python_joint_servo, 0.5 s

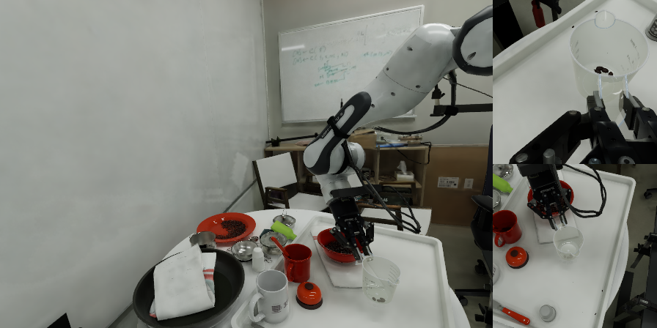R joints -7 46 -13 -99 28 97 11, 471 -67 114, -49 53 -69, 72 69 2, 24. Camera 399 563 539, 55 -80 -25, -83 -55 -7
arm.servo_j([-0.128, 0.797, -0.226, -1.722, 0.497, 1.699, 0.185])
arm.gripper.move(0.024)

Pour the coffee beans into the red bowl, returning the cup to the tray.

arm.servo_j([0.071, 0.456, -0.237, -1.963, 0.253, 1.878, 0.140])
arm.gripper.move(0.000)
